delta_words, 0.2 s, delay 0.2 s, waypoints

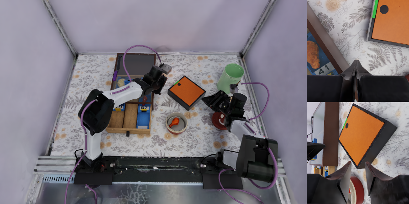R 261 848 491, -37 39 85, 69 73 -3, 28. L 20 864 579, 41 69 60, 81 2 -58, 0. Camera 966, -2 87 49, 100 2 0

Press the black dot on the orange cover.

R left 10 down 3 away 11 tipaway 1 ccw 4 tipleft 4 close 1 L right 63 down 2 away 27 tipaway 3 cw 7 tipright 4
